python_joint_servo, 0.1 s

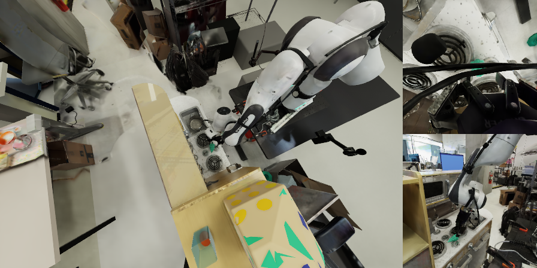R joints -3 54 10 -108 48 169 -101, 619 75 134, 19 29 -94, -83 55 0, 57. Camera 761 194 986, -9 -26 -96, -93 36 -1
arm.servo_j([-0.053, 0.938, 0.178, -1.876, 0.839, 2.951, -1.768])
arm.gripper.move(0.057)

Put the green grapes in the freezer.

arm.servo_j([-0.035, 1.050, 0.177, -1.764, 0.835, 2.966, -1.760])
arm.gripper.move(0.058)
